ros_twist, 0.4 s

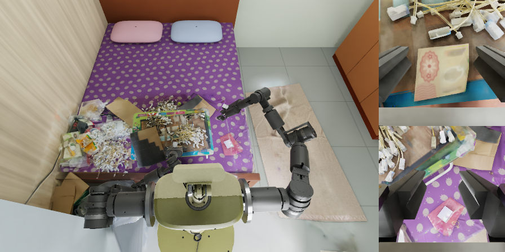R 593 -193 158, 27 39 -88, 85 -52 4, 38. L 421 110 38, 56 -2 -83, -5 -100 -1, 71. Camera -135 26 1299, 50 -1 -87, -3 -100 -1

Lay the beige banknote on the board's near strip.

right_twist: {linear: {x: 0.000, y: 0.000, z: 0.000}, angular: {x: 0.00, y: 0.00, z: 0.00}}
right_gripper: {position: 0.040}
left_twist: {linear: {x: -0.007, y: 0.015, z: 0.091}, angular: {x: 0.01, y: 0.10, z: -0.02}}
left_gripper: {position: 0.077}
